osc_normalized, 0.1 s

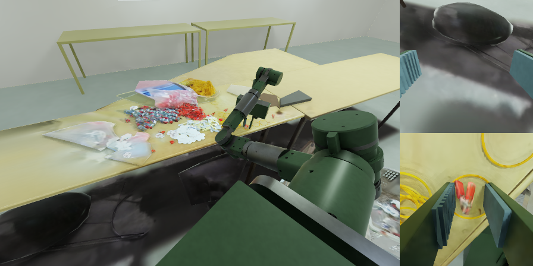R 449 -741 16, 0 0 -100, -97 -23 0, 27. L 642 404 -206, 75 1 -66, 0 -100 -3, 86. Base. Head -45 42. Camera 121 -43 590, 53 -54 -66, -71 -71 1

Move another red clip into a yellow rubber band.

[0.020, -0.005, 0.079, 0.000, 0.000, 0.000, 0.06, 0.000, 0.000, 0.000, 0.000, 0.000, 0.000, -0.99, 0.000, 0.000, 0.000, 0.000, 0.000]
